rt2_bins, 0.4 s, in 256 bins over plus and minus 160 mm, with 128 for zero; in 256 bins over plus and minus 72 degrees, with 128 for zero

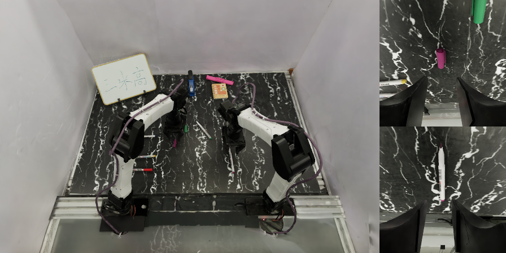R 230 -162 67, -1 -1 -100, 4 -100 1, 36. L 308 100 56, -1 1 -100, -12 -99 -1, 40. Camera -170 0 954, 51 3 -86, 0 -100 -3

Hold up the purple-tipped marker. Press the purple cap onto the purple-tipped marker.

0 128 128 128 128 128 128 151 128 128 128 128 128 128 140
